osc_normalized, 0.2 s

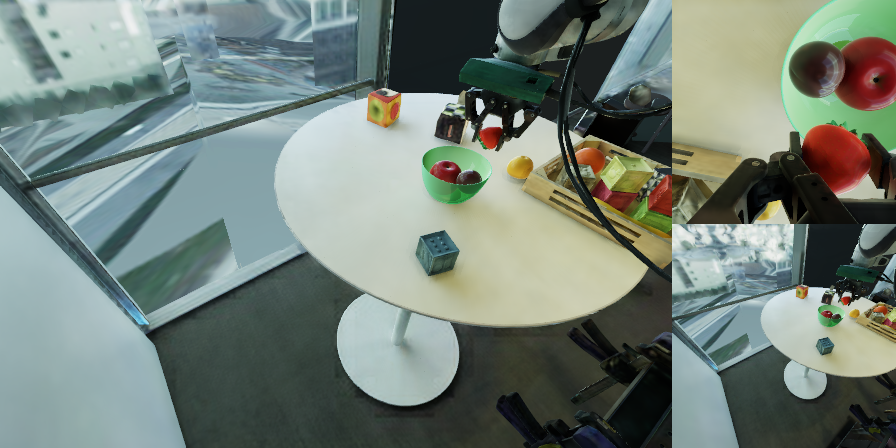R 638 -158 145, 2 -3 -100, 96 27 1, 46. Camera 312 441 511, 59 -39 -71, -56 -83 -1

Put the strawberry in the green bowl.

[0.040, 0.008, -0.002, -0.007, -0.002, -0.027, 0.87]
